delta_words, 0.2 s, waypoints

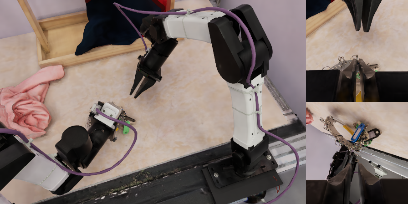R -61 622 415, -55 73 -41, 83 47 -30, 13. L -111 635 352, 47 9 88, 85 21 -48, 6. Camera 724, -1 85 52, 100 1 0

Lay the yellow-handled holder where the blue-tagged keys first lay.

R left 15 down 11 near 11 tipnear 12 cw 6 tipright 8 close 1 L left 1 down 2 tipnear 1 close 6
